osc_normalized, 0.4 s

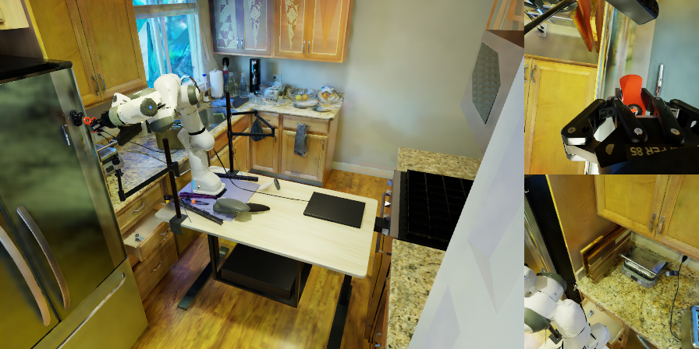R 102 583 611, 94 0 -33, -4 99 -12, 32. Camera -1023 1468 1090, 32 -80 -50, -93 -38 0

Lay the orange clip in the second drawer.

[0.002, -0.003, -0.002, 0.003, -0.006, -0.002, 1.00]
